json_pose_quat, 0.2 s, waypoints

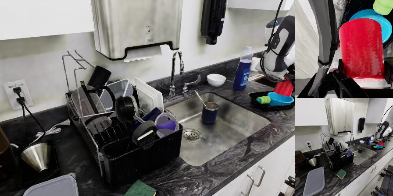R 384 -566 305, -20 -54 -82, 94 -34 -1, 63. Camera 184 516 690, 66 -58 -48, -67 -75 -1
{"arm": {"position": [0.384, -0.566, 0.305], "rotation": [0.169, 0.780, 0.550, -0.248], "gripper": 0.063}}

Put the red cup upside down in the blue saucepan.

{"arm": {"position": [0.405, -0.617, 0.283], "rotation": [0.242, 0.748, 0.526, -0.323], "gripper": 0.023}}
